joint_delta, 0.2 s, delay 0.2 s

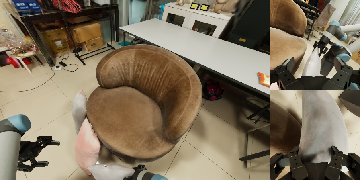R joints -167 -122 147 -134 -71 156, 241 29 416, 22 39 -89, -67 73 16, 57. L joints -144 -84 95 -31 -142 142, 299 388 616, 0 -98 -21, -93 -7 35, 85. Camera 182 62 1195, 67 -6 -74, 0 -100 8

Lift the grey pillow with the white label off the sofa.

R586509459519406532464
